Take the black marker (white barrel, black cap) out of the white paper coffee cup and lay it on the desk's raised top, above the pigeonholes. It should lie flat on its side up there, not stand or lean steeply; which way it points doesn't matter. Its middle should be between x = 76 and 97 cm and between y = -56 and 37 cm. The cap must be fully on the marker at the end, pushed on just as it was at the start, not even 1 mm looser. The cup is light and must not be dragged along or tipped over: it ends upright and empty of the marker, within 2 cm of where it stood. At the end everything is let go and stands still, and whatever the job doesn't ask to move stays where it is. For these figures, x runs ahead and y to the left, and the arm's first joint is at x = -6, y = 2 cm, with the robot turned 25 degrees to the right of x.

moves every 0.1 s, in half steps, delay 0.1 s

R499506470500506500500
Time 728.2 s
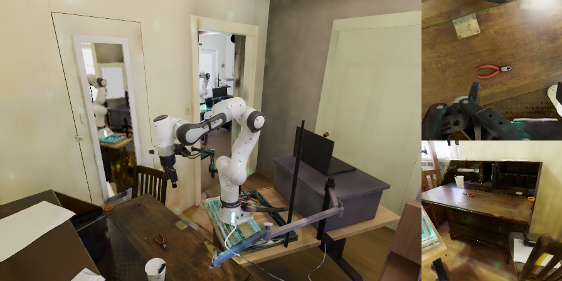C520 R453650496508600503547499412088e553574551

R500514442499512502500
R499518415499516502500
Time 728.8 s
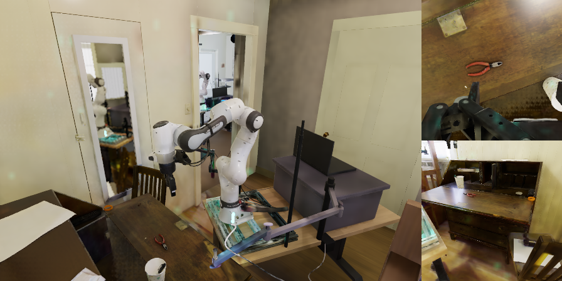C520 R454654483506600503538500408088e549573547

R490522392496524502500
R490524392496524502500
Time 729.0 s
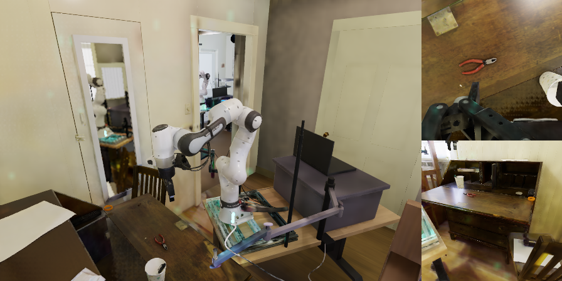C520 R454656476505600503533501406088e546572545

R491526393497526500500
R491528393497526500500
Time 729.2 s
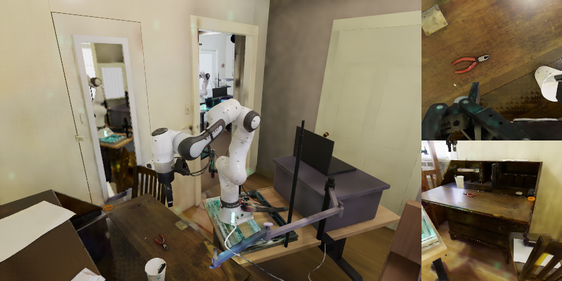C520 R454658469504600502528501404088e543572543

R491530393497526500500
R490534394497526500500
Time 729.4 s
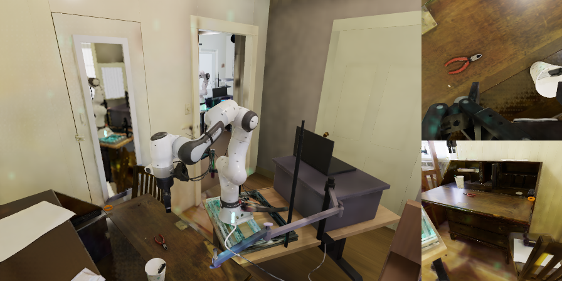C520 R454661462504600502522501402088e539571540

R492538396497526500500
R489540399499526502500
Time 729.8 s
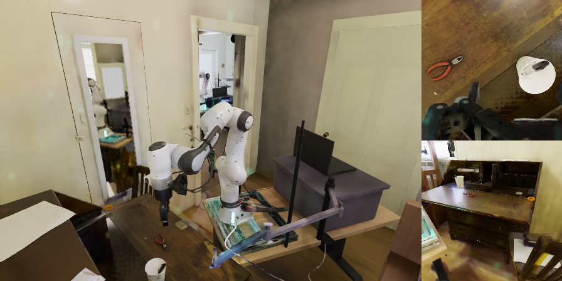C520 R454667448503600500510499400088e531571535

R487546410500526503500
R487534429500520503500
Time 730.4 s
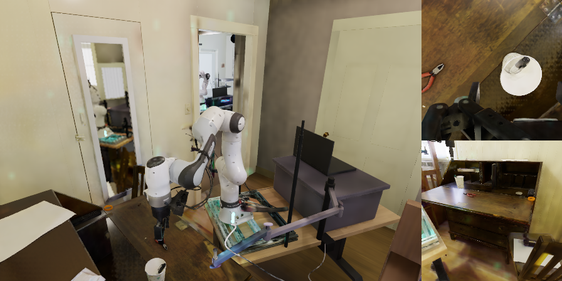C520 R454677435502600500494500400088e519573528

R491516461500512503500
R490514465499510502500
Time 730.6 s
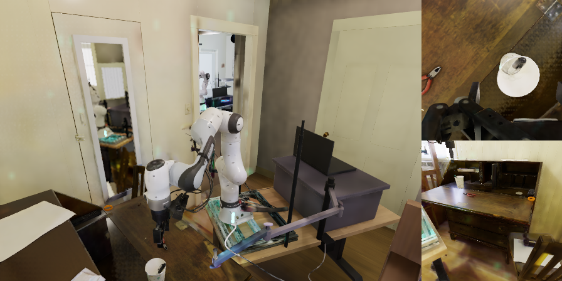C520 R453679433501600501491501400088e517574527

R492512469499508502500
R491510471499508502500
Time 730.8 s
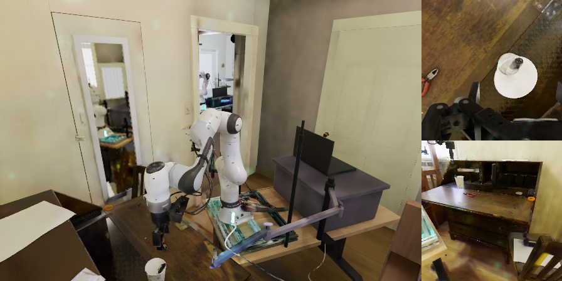C520 R453680431501600500489501401088e516575526

R492510472500508503500
R492508472500506503500
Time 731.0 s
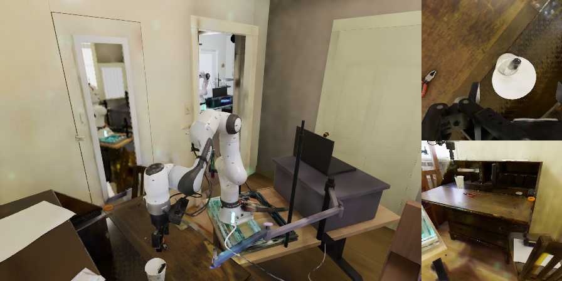C520 R453681430501600500487501401088e514575525

R494504476
R493500481
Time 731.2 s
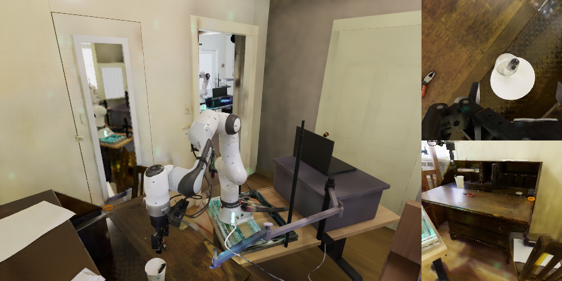C520 R453682429501600501486501401088e513575524

R493498484
R493496486
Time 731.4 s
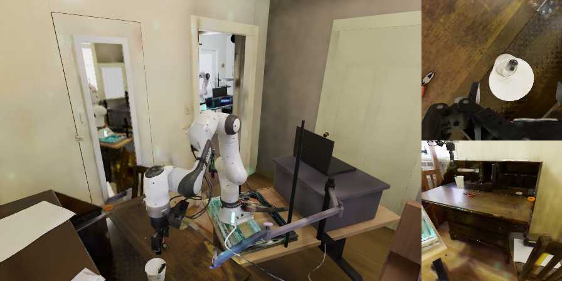C520 R453682428501600501486501401088e513576524

R496496489
R498498493
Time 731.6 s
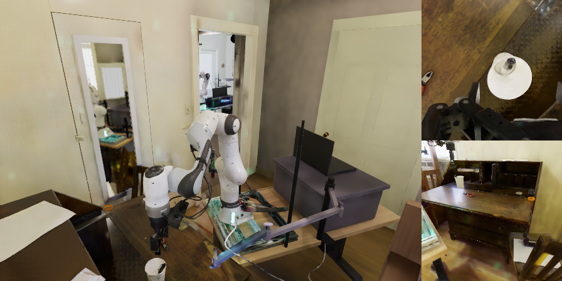C520 R453682428500600500485500401088e512576523

hold
hold
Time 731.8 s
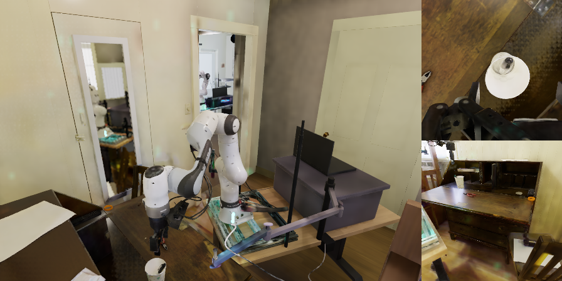C520 R452682427500600500485500401088e512576523

hold
hold
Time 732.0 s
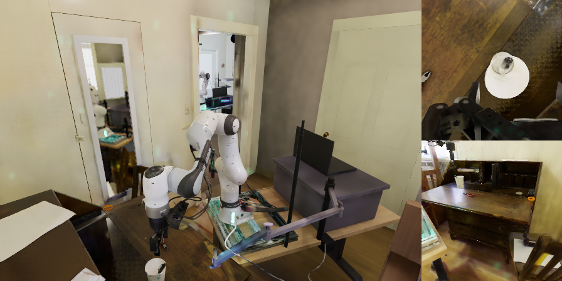C520 R452682427500600500485500401088e512576523

hold
R502530501500500500460
R500560500500500500460
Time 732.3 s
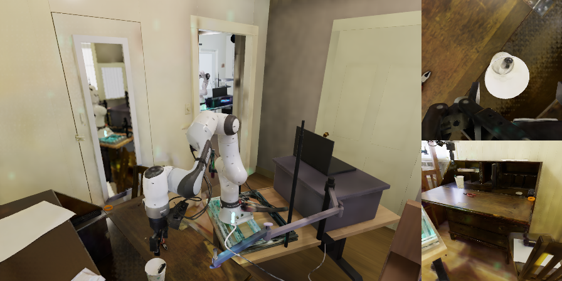C520 R452682427500600500485500401087e512576523

R503586500500500500460
R504584501500500500469
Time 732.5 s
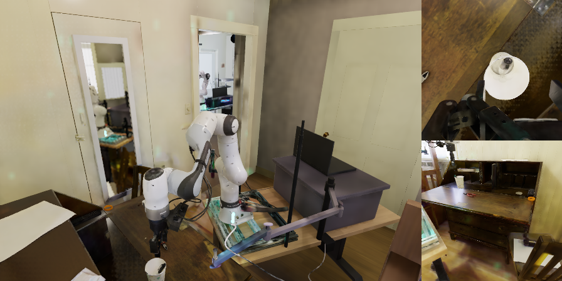C520 R452685426500600500485500401072e510577522

R505578504500500500478
R503564505500502500488
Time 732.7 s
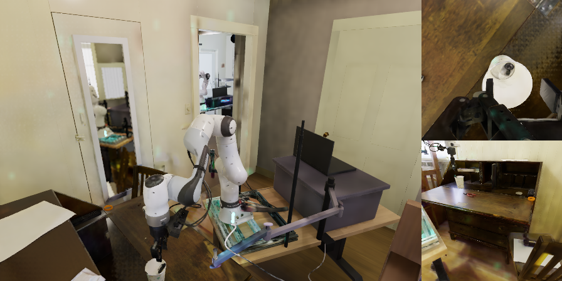C520 R452692426500600500485500401054e507578521

R502554507
R501544508
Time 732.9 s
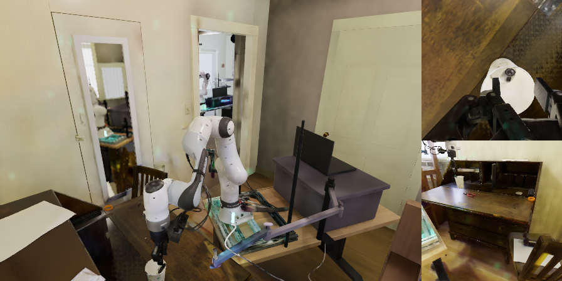C520 R452697425501600500485501401046e505579519

R501538508
R499532510
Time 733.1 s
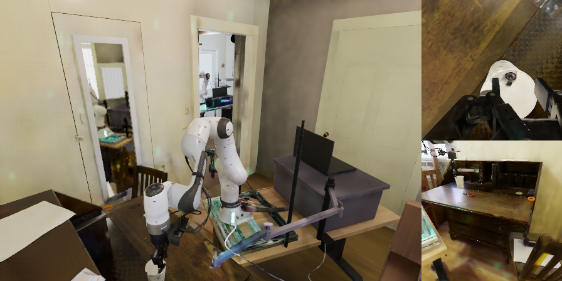C520 R453700425501600500485501401046e504580519

R499528510
R501524511
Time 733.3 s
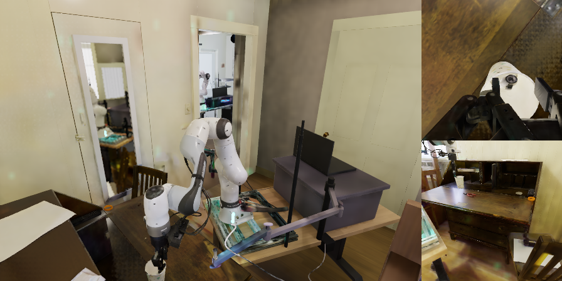C520 R452702425501600500484501401046e503581518

R501524511
R501524511
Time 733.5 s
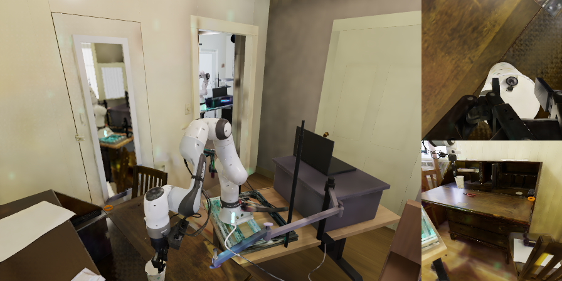C520 R452704425501600500484501401046e502581518

R501520511
R501514511
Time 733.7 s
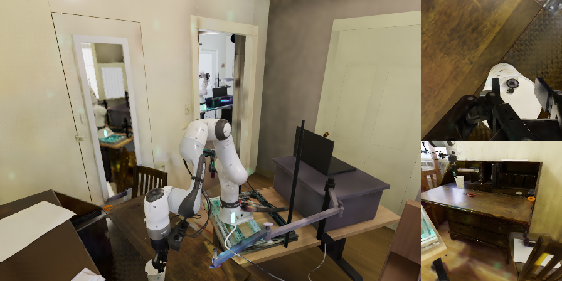C520 R453705425501600500484501401046e501582517

R501508511
R501504511
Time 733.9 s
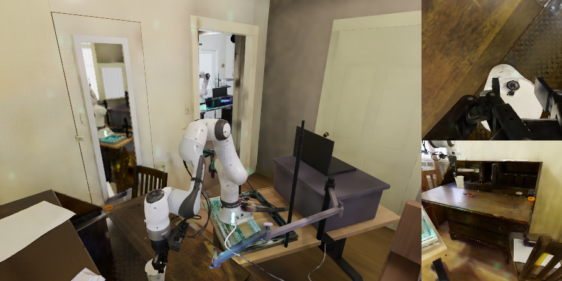C520 R453706425501600500484501401046e501582517

R500502513
R501502511
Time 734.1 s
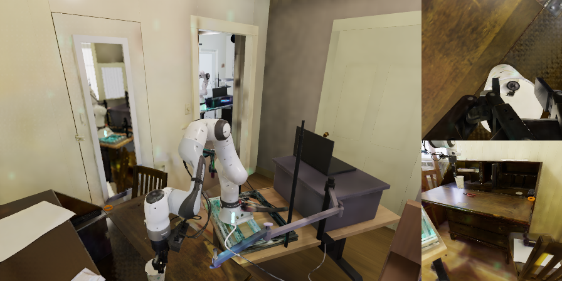C520 R453706425501600500484501401046e501582517

R499500510
R501496508
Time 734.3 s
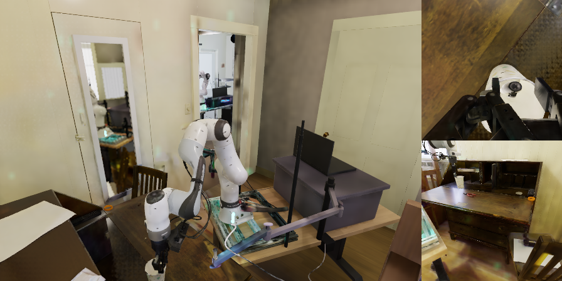C520 R453707425501600500484500401046e501582517

R500494506
R502492504
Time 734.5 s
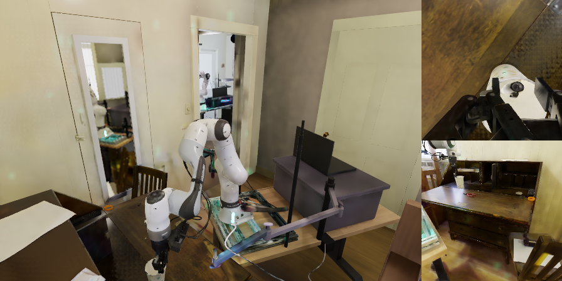C520 R452707426501600500484500401046e501582517

R500494503
hold
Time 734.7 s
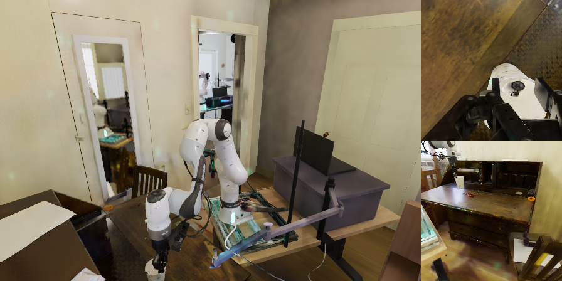C520 R452706426500600500484500401046e502582517

hold
hold
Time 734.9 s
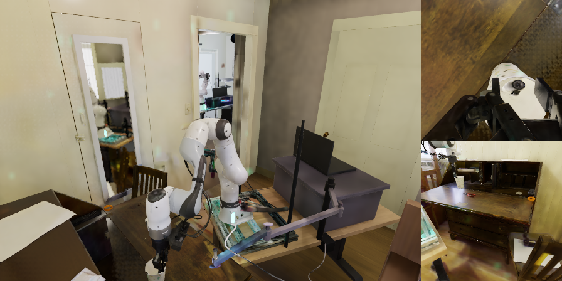C520 R452706426500600500484500401046e502581517

hold
hold
R501502498500500500460
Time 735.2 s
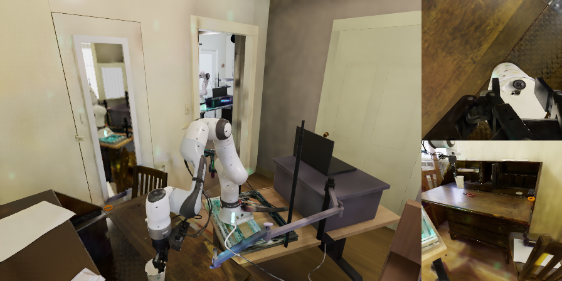C520 R452706427500600500484500401046e502581517

R501502498500500500460
R501502498500500500460
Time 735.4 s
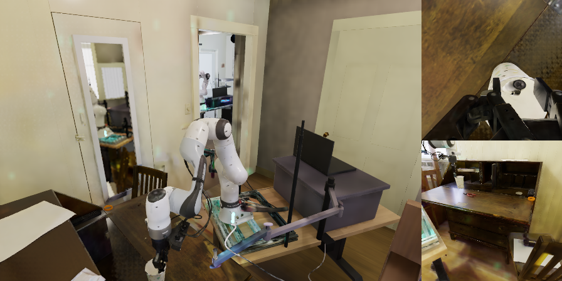C520 R452706427500600500484500401039e502581517

R500502497500500500465
R500502497500500500475
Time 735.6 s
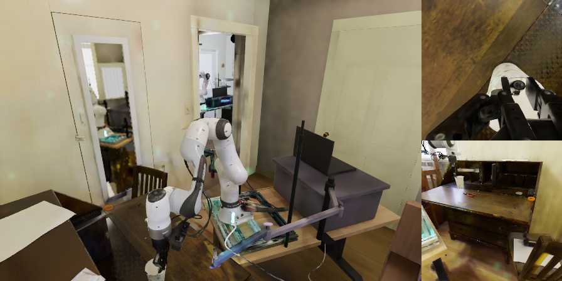C520 R453706427500600501484500401024e502581517

R500502497500500500478
R500502497500500500478
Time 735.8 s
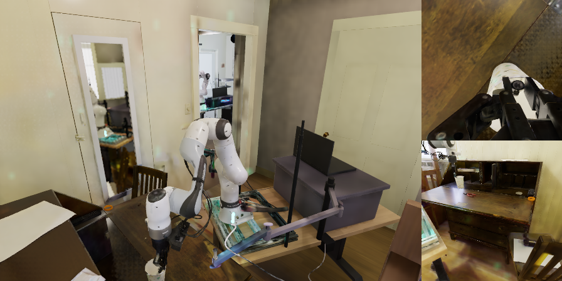C520 R453706427500600500484500401022e502581517

R500502497500500500478
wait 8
R508454496
R520406496
R528362495
R540328500
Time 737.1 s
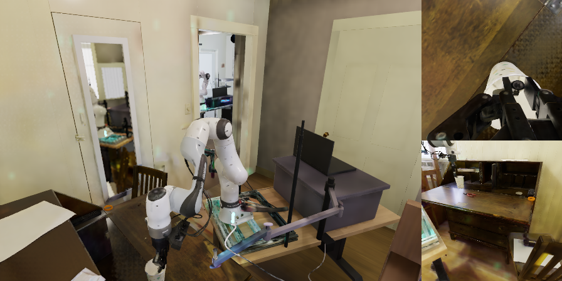C520 R453702425499600500484500401022e504580518

R536362504
R525364508502492507490
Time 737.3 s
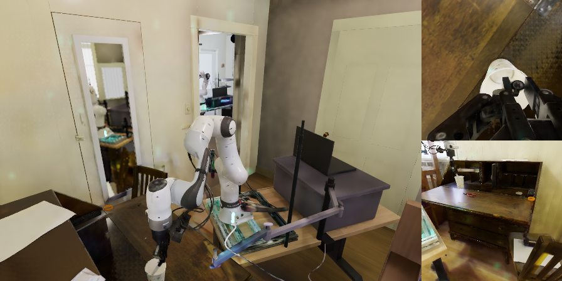C520 R454691424498600500483500402022e509578520

R513366509504486514490
R486360504506482524490
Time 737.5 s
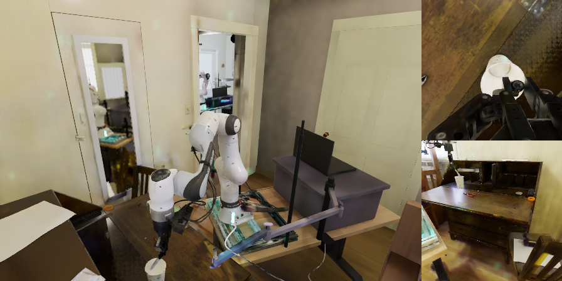C520 R455682424496600500483499401022e514576523

R461352503507478532490
R429364500507478538490
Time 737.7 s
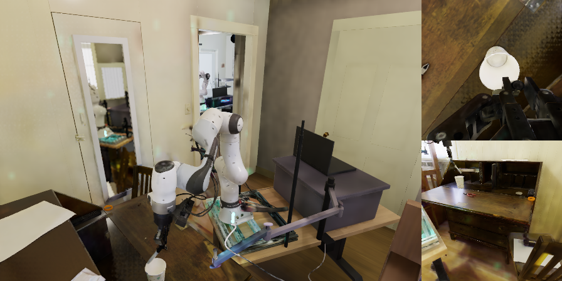C520 R454672423489599500487499401022e517575525

R408378498508476541490
R402410495507478535490
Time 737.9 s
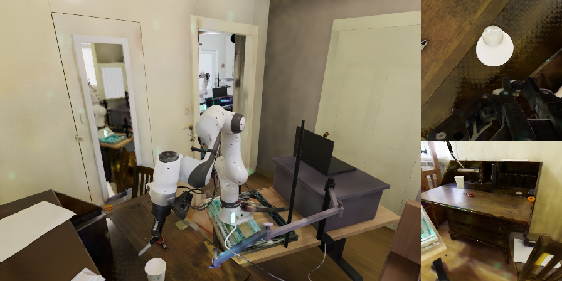C520 R448662422478597500492498400022e519574526

R402434495507482529490
R403452494505484525490
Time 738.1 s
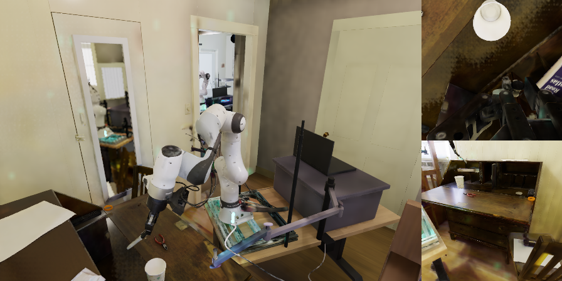C520 R441655422467595500496499400022e520574526

R427470490503486515490
R425478486501486514490
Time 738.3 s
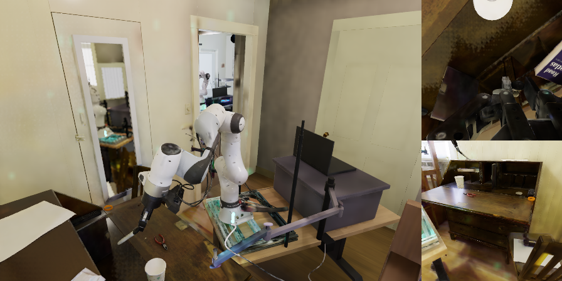C520 R434651422461592500499499400022e519574526

R419480484501486517490
R405478482502484520490
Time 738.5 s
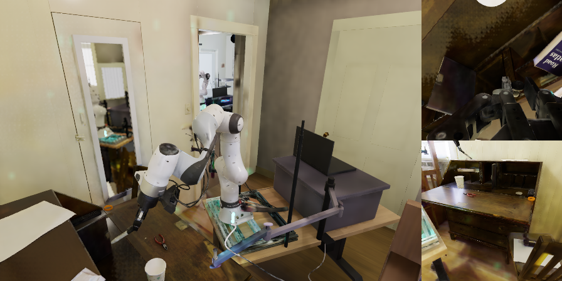C520 R429650421457590499501499400022e517574525

R425482486501486514490
R422486484501486514490
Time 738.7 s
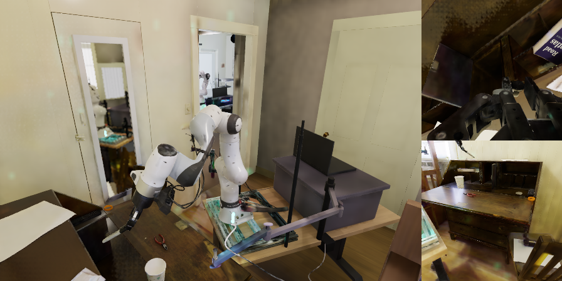C520 R423649420452588498503499400022e515575524

R416488484501486517490
R405488482500486521490
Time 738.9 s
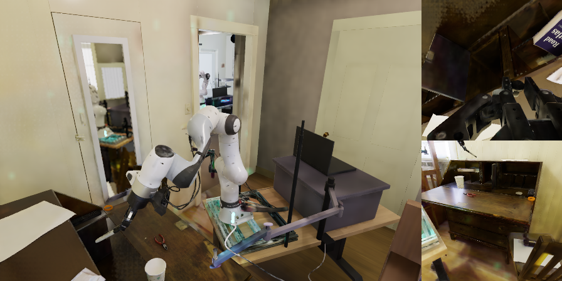C520 R418649419449586497506499400022e513576523

R424492485501488514490
R421498482500488516490
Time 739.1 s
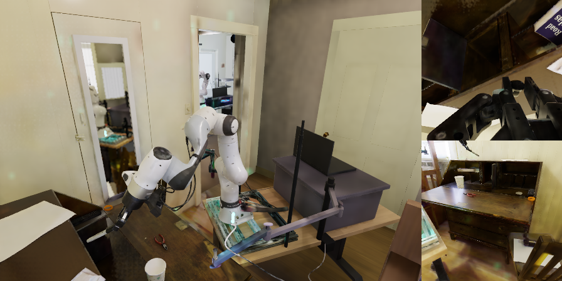C520 R411648418444583495509500400022e510577523

R415500480499488517490
R405500479497488521490
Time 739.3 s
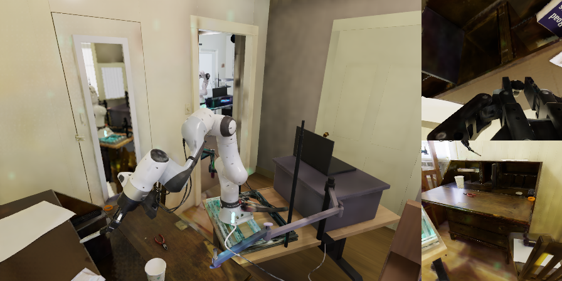C520 R406649417441580494511500401022e508578522

R425500483497492516490
R422506481497492516490
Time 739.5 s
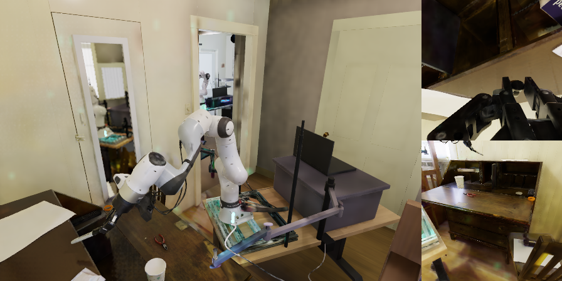C520 R400649416437577491514501401022e505579521

R417510480494490519490
R404512477495488522490
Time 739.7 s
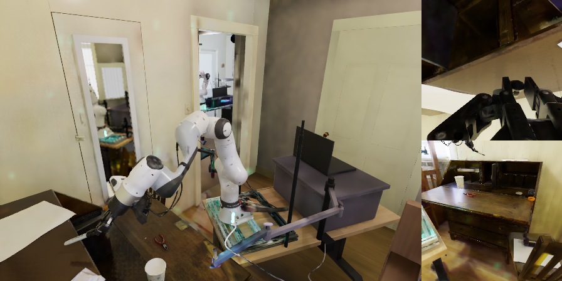C520 R395651415434574490516501401022e502581520

R423512482496492517490
R423520479494492519490
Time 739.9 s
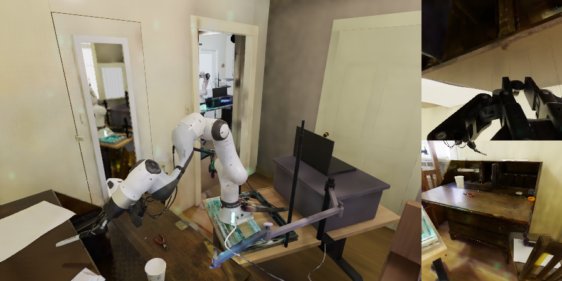C520 R389652414430570487519501402022e499582518

R423522474493490523490
R421526472494488526490
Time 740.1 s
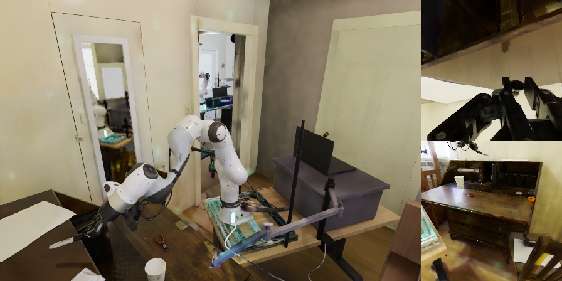C520 R384654413427567485521501402022e496584517

R433522477494490519490
R444524476494492516490
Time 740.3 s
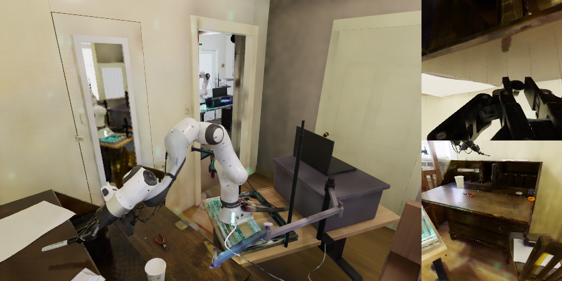C520 R379657412424562482524501403022e493587516

R454518477496494515490
R461514478496494515490
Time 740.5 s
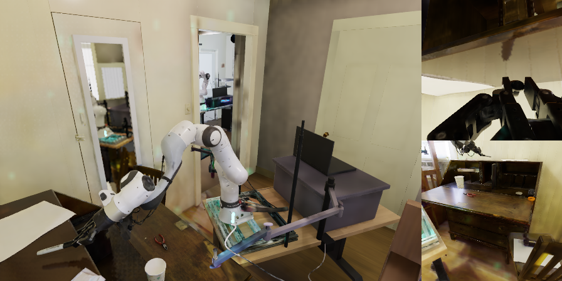C520 R376661411422559479526501403022e490589514

R467512480495496512490
R469508484495496509490
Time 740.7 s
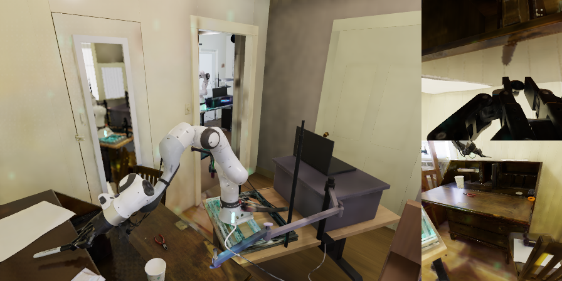C520 R374663410420556478527501404022e489591513

R470504485495496509490
R473500488496496507490
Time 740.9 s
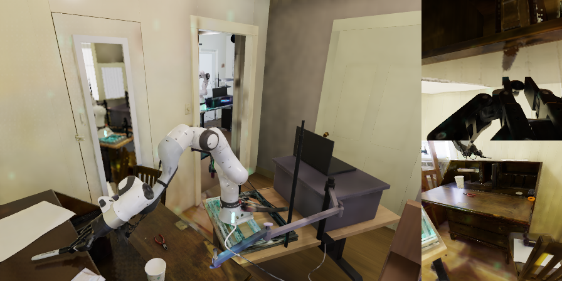C520 R373665409420555477528501404022e487592512

R475498489496498507490
R475498489496498507490
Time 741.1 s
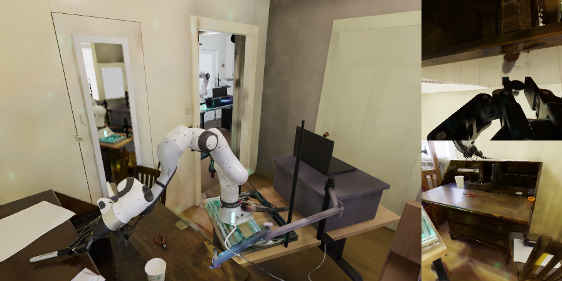C520 R372666408419554476529501404022e486593511

R475498489496498507490
R478494492498498506490
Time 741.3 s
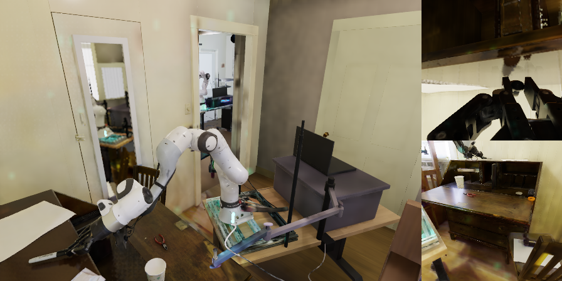C520 R371667408419552475529501404022e486594511

R481490494
R485486496
